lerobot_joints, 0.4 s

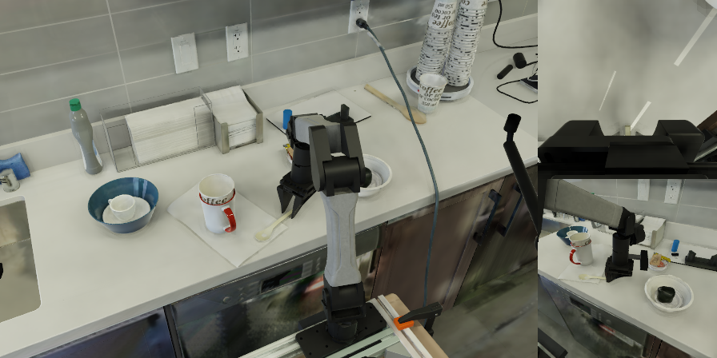R joints -15 114 87 -66 -4 50, 336 -43 13, -2 8 -100, -90 -43 -1, 29. Camera -475 401 921, 68 -33 -65, -44 -90 -1
{"j1.pos": -15.0, "j2.pos": 114.1, "j3.pos": 87.4, "j4.pos": -65.6, "j5.pos": -4.2, "j6.pos": 49.7, "grip.pos": 39}

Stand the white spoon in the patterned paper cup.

{"j1.pos": -15.0, "j2.pos": 114.2, "j3.pos": 87.7, "j4.pos": -65.5, "j5.pos": -3.9, "j6.pos": 49.5, "grip.pos": 37}
